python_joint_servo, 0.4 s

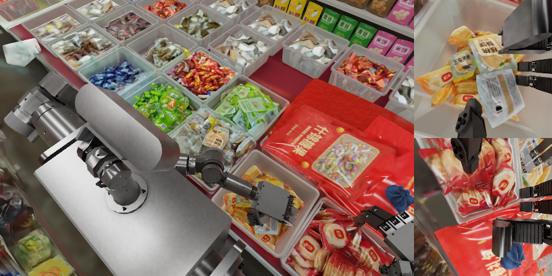R joints -88 34 -83 91 130 -72 89, 400 -477 250, -2 0 -100, -80 -60 2, 102, tips -59 -38 150, -92 -154 147, -69 -175 144, -6 -90 65. L joints -108 -119 -44 57 -19 -27 -138, 308 -180 119, -12 27 -95, 76 -59 -27, 95, tips -59 62 142, -80 167 130, -59 194 128, -11 105 33. Camera -22 -199 1009, 40 37 -84, 67 -74 0
right.servo_j([-1.544, 0.596, -1.448, 1.582, 2.267, -1.265, 1.562])
right.gripper.move(0.102)
right.move_thumb(-0.059, -0.038, 0.150)
right.move_index(-0.092, -0.154, 0.147)
right.move_middle(-0.069, -0.175, 0.144)
right.move_ring(-0.006, -0.090, 0.065)
left.servo_j([-1.893, -2.070, -0.776, 0.998, -0.331, -0.467, -2.411])
left.gripper.move(0.095)
left.move_thumb(-0.059, 0.062, 0.142)
left.move_index(-0.080, 0.167, 0.130)
left.move_middle(-0.059, 0.194, 0.128)
left.move_ring(-0.011, 0.105, 0.033)

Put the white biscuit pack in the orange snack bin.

right.servo_j([-1.552, 0.598, -1.444, 1.594, 2.265, -1.265, 1.556])
right.gripper.move(0.105)
right.move_thumb(-0.059, -0.039, 0.150)
left.servo_j([-1.885, -2.070, -0.781, 1.013, -0.313, -0.485, -2.418])
left.gripper.move(0.100)
